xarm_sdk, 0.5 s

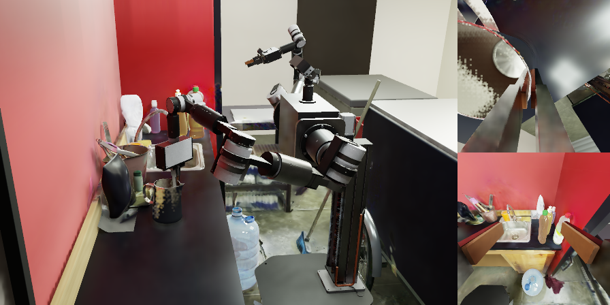R 173 -534 415, 93 2 -36, 2 -100 -1, 74. L 553 299 118, -1 0 -100, -70 -72 0, 3. Camera 512 1775 774, -9 -93 -34, -99 10 0
right.set_servo_cartesian([173.3, -534.0, 415.3, -178.5, -69.1, -0.3])
right.set_gripper_position(850)
left.set_servo_cartesian([552.6, 298.5, 118.1, 179.8, 0.2, -44.2])
left.set_gripper_position(33)

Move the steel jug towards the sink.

left.set_servo_cartesian([547.3, 297.9, 133.5, 179.7, 0.2, -49.2])
left.set_gripper_position(0)
